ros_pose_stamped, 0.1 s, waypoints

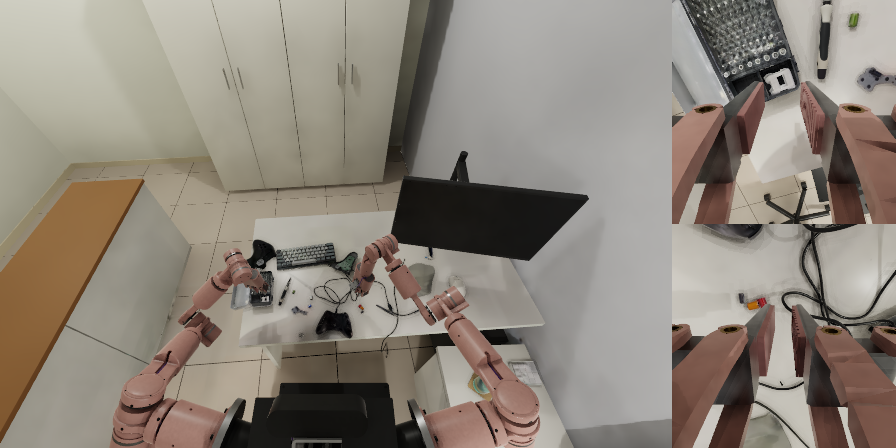R 478 -112 111, 5 9 -99, 86 50 9, 13. L 474 297 135, 12 -3 -99, -25 -97 0, 27. Camera -53 -36 1205, 64 2 -77, 1 -100 -1
right_pose: {position: {x: 0.4776, y: -0.1123, z: 0.1108}, orientation: {x: 0.497, y: 0.866, z: 0.051, w: 0.002}}
right_gripper: {position: 0.0126}
left_pose: {position: {x: 0.4739, y: 0.2971, z: 0.1351}, orientation: {x: 0.990, y: -0.125, z: 0.063, w: 0.008}}
left_gripper: {position: 0.0275}

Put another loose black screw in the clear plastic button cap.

right_pose: {position: {x: 0.5321, y: -0.1962, z: 0.0824}, orientation: {x: 0.505, y: 0.862, z: 0.036, w: 0.001}}
right_gripper: {position: 0.0139}
left_pose: {position: {x: 0.4743, y: 0.2965, z: 0.1354}, orientation: {x: 0.991, y: -0.123, z: 0.058, w: 0.009}}
left_gripper: {position: 0.0282}
